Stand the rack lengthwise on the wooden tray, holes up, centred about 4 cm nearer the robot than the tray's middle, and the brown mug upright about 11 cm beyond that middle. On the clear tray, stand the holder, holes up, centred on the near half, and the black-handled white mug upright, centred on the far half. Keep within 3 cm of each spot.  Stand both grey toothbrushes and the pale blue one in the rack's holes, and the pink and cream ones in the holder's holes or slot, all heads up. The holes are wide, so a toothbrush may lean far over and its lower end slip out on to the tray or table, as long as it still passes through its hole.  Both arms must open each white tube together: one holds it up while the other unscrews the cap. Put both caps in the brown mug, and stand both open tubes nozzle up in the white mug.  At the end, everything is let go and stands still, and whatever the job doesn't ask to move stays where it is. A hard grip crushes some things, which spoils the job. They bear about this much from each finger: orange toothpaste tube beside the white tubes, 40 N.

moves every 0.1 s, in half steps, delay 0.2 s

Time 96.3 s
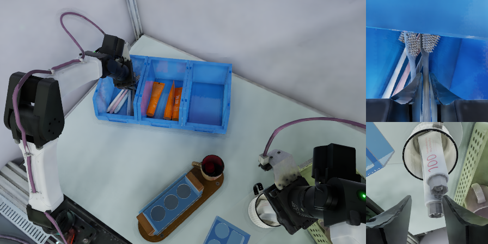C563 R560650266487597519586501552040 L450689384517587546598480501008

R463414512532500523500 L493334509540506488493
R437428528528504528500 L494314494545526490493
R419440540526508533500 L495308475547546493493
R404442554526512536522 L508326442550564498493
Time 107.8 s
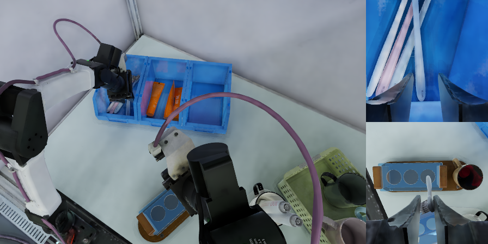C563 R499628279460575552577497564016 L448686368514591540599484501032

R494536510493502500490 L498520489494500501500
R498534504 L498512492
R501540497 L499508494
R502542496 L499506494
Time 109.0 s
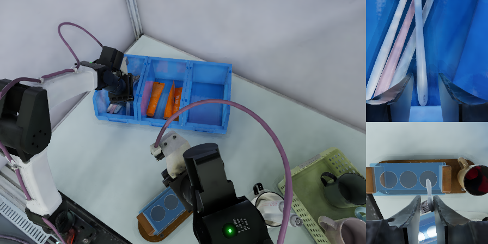C563 R499639281460578549577499564016 L448689368513592537599485502032

R503522494 L499504494
R503522494 L499504494
R503522494 L499504494
R503522494 L500504496
R505522492
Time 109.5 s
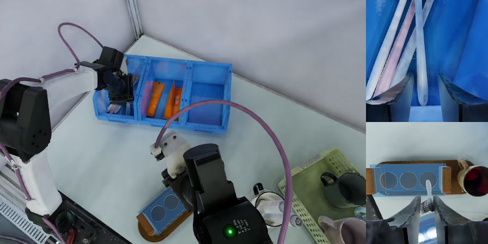C563 R499639281460577550577499564016 L448690367513592537599485502032

R505522492
R504522491495502499490
R504522491494502497490
R504522491494502497490
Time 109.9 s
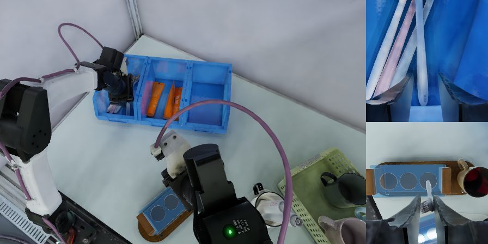C563 R498639281460577550577499564016 L448690367513592537599485502032

R504522491492502498490
R506522490492502498490
R506522490492502498514 L499502498498500501468
R504522491492502498514 L499502498498500501468
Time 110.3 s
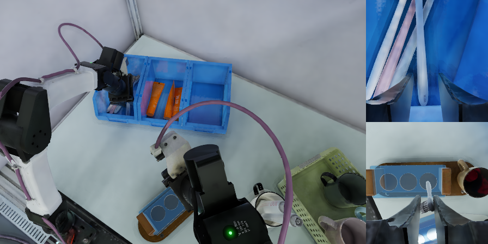C563 R498639281459576550577499564016 L448690367513592537599485502032

R503522489492502498513 L499500498500500500480
R503508494 L500500500500500500489
L500500500500500500489
R502496499 L499500498500500500489
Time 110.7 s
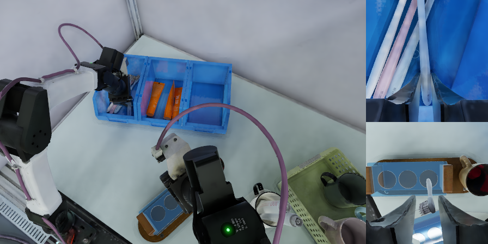C563 R499642280461578548577499564029 L448690367513592536599485502012

R499494498
R500474500 L498480501503500498490
R500454500 L498462504510500497490
R499434503 L494428506518500494490
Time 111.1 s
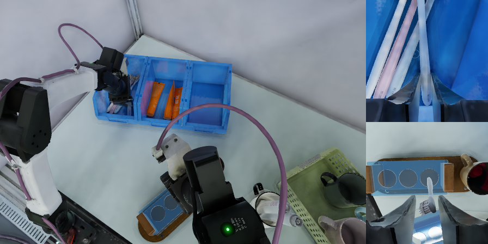C563 R499642280461579547578500563029 L448690367513592536599485502012

R497424506 L492396507525500492490
R498436508503502505500 L491360512535502489490
R501450509500504507500 L491334517541506487490
R501460513500506512500 L491324496542528492490
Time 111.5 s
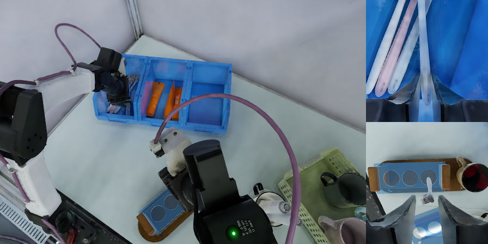C563 R499633281461578549578499563029 L447686365514591539599484502012

R500460521503508517500 L491324473540550497490
R500462528504512523533 L500348449540566502490
R496462533507512528533 L511370436543574502490
R489458541510512533523 L529404427549578501490
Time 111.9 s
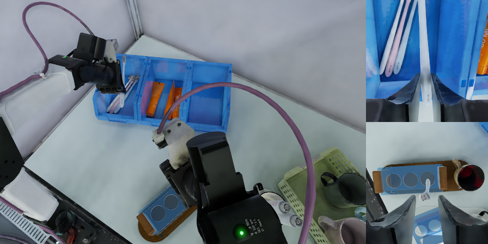C563 R500628282460576551580502560033 L447662365523582553597481487012

R487454549516512535500 L547426426557580499490
R485456553517514537500 L563440430566582494490
R485458553518514538500 L582438438575584489490
R485460550518514538500 L591430446581584485490
